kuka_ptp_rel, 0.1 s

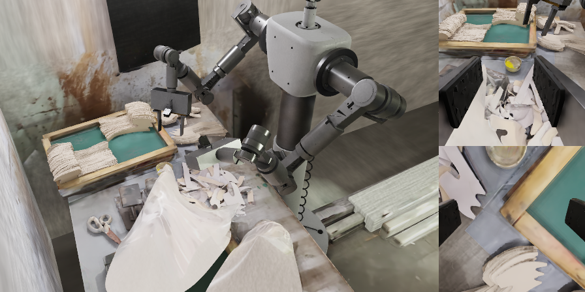R joints 141 -91 -93 -93 16 134 -30, 477 -225 150, 16 17 -97, 71 -71 -1, 94. L joints -121 -107 90 -116 -49 114 38, 507 117 287, 16 -87 -47, -98 -18 0, 44. Camera 904 1137 1126, -35 -72 -60, -90 43 0

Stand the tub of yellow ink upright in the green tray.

R: PTP_REL {A1 1.36, A2 -1.37, A3 -0.96, A4 4.97, A5 -1.00, A6 -2.58, A7 -3.46}
L: GRIP(43.4)
